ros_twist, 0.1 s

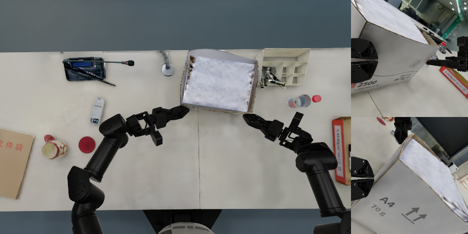R 505 -282 142, 46 79 -40, 57 -61 -55, 0. L 533 -12 151, 27 -91 -33, -69 6 -72, 0. Camera 474 30 1172, 3 1 -100, 0 -100 -1

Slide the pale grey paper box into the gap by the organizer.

right_twist: {linear: {x: 0.019, y: -0.008, z: -0.001}, angular: {x: -0.06, y: -0.02, z: -0.01}}
right_gripper: {position: 0.000}
left_twist: {linear: {x: 0.010, y: -0.002, z: -0.001}, angular: {x: 0.02, y: -0.04, z: 0.07}}
left_gripper: {position: 0.000}
